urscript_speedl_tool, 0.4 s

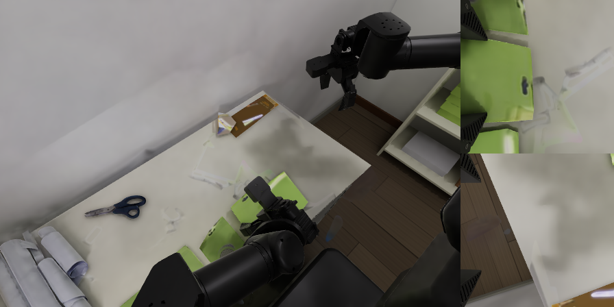R 357 610 647, 13 99 4, -31 0 95, 108. L 79 750 284, -27 91 31, 75 0 66, 92. Camera 775, 0 82 57, 100 0 0

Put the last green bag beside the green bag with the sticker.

speedl(in_tool([0.000, 0.000, 0.000, 0.00, 0.00, 0.00]), a=5) # right
rq_move(0) # right
speedl(in_tool([-0.005, 0.000, 0.012, 0.01, 0.00, 0.00]), a=5) # left
rq_move(46) # left
